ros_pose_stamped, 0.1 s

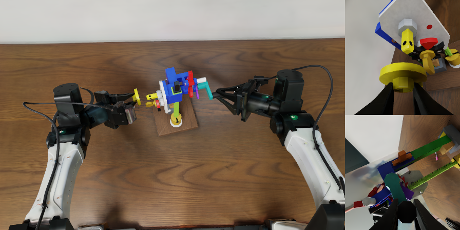R 388 -106 249, 46 82 -35, -47 -11 -88, 16. L 384 150 239, 55 -75 -36, -70 -19 -69, 20. Camera 50 42 932, 38 -1 -93, -3 -100 0
right_pose: {position: {x: 0.3879, y: -0.1062, z: 0.2493}, orientation: {x: -0.743, y: 0.349, z: -0.041, w: 0.569}}
right_gripper: {position: 0.0161}
left_pose: {position: {x: 0.3835, y: 0.1502, z: 0.2392}, orientation: {x: 0.524, y: -0.635, z: 0.566, w: 0.031}}
left_gripper: {position: 0.0204}

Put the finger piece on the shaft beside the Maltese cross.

right_pose: {position: {x: 0.3881, y: -0.1062, z: 0.2490}, orientation: {x: -0.743, y: 0.350, z: -0.041, w: 0.569}}
right_gripper: {position: 0.0000}
left_pose: {position: {x: 0.3757, y: 0.1429, z: 0.2407}, orientation: {x: 0.510, y: -0.641, z: 0.572, w: 0.040}}
left_gripper: {position: 0.0000}
